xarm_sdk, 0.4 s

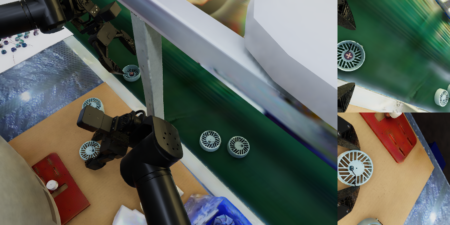R 188 141 13, -46 52 -72, 75 67 1, 65. L 472 301 45, 28 -55 -78, -89 -46 0, 92. Camera 175 -224 708, 35 38 -86, 74 -67 0
right.set_servo_cartesian([188.0, 141.3, 13.4, 179.6, -44.2, 132.0])
right.set_gripper_position(594)
left.set_servo_cartesian([472.4, 301.4, 45.3, 179.7, -38.3, -62.5])
left.set_gripper_position(849)

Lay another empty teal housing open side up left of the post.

right.set_servo_cartesian([187.6, 141.1, 36.4, 179.7, -44.1, 131.9])
right.set_gripper_position(224)
left.set_servo_cartesian([472.4, 301.5, 45.2, 179.7, -38.3, -62.6])
left.set_gripper_position(850)
